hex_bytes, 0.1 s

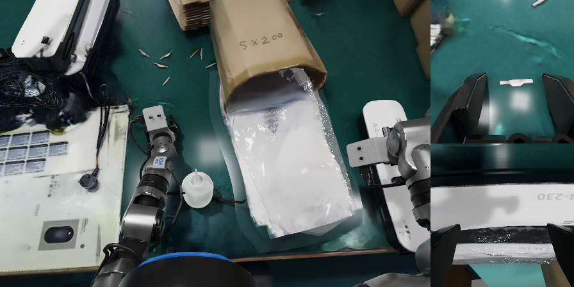R 385 540 179, 38 92 4, -1 -4 100, 77. L -159 673 352, -22 50 84, 97 -1 26, 50. Camera 678, 0 92 38, 100 0 0

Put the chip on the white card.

8008008008008008000FC80B7F78017FC8087F764E
